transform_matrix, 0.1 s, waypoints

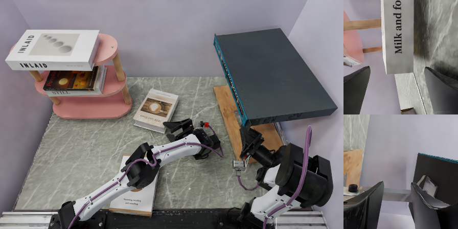R 321 -321 139, 73 69 -3, -14 19 97, 39. L 373 -24 55, 83 51 -24, -18 -16 -97, 81. Camera -89 -44 844, 57 1 -82, 0 -100 -1
right matrix: -0.674 -0.140 0.726 0.321 0.700 0.193 0.687 -0.321 -0.236 0.971 -0.032 0.139; gripper: 0.039
left matrix: 0.534 -0.179 0.826 0.373 -0.844 -0.165 0.510 -0.024 0.045 -0.970 -0.239 0.055; gripper: 0.081

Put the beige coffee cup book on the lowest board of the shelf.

right matrix: -0.681 -0.140 0.719 0.321 0.694 0.191 0.694 -0.321 -0.235 0.971 -0.033 0.139; gripper: 0.040
left matrix: 0.541 -0.174 0.823 0.372 -0.838 -0.187 0.512 -0.025 0.065 -0.967 -0.247 0.060
